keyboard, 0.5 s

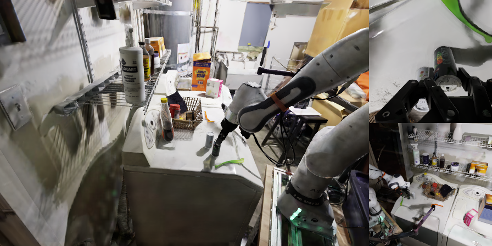R 204 556 713, -22 97 13, -49 1 -87, 41. Camera 630, 3 53 85, 100 -6 0

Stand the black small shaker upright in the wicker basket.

> r11 x40
